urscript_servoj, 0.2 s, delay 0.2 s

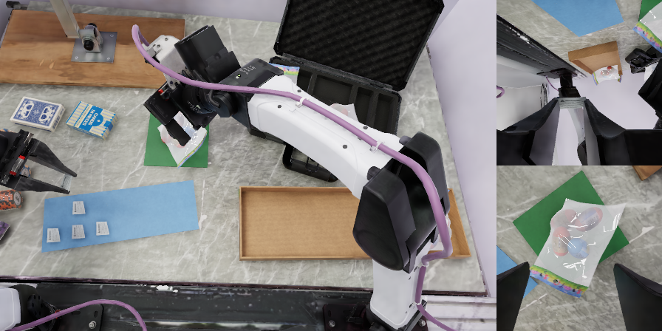R joints 43 120 101 -32 -8 -9, 376 72 121, 37 54 -75, 82 -57 -1, 87. L joints 16 88 71 -86 30 -50, 216 257 168, -6 -55 -84, 94 -31 13, 25. Camera 13 4 707, 41 -9 -91, 0 -100 9
servoj([0.7459, 2.0859, 1.7705, -0.5502, -0.1475, -0.1575]) # right
rq_move(1) # right
servoj([0.2780, 1.5423, 1.2323, -1.5063, 0.5275, -0.8704]) # left
rq_move(181) # left

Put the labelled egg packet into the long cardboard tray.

servoj([0.7466, 2.1513, 1.7420, -0.4626, -0.1573, -0.1598]) # right
rq_move(0) # right
rq_move(198) # left
